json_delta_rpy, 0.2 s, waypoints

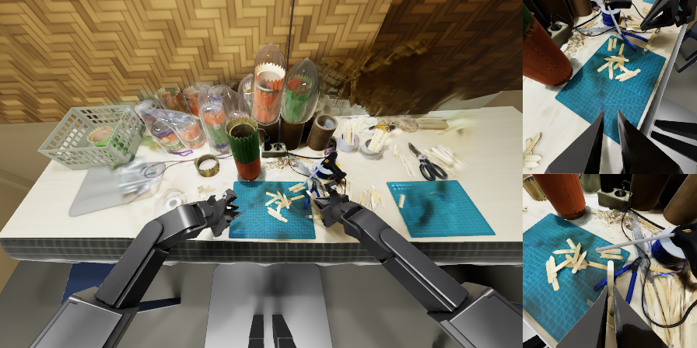R 434 -170 67, 64 37 -68, 50 -86 0, 8. L 393 104 95, 37 -63 -69, -86 -51 0, 20. Base. Camera 221 26 614, 51 0 -86, -1 -100 0

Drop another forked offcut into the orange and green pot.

{"right": {"position": {"x": 7.8, "y": 20.8, "z": 84.8}, "rotation": {"roll": -0.5, "pitch": -0.5, "yaw": -1.1}, "grip": 0.00}, "left": {"position": {"x": 0.1, "y": -0.1, "z": 0.0}, "rotation": {"roll": -0.6, "pitch": -0.1, "yaw": 0.8}}, "base": {"forward": 0.0, "left": 0.0, "turn_left": -0.1}}
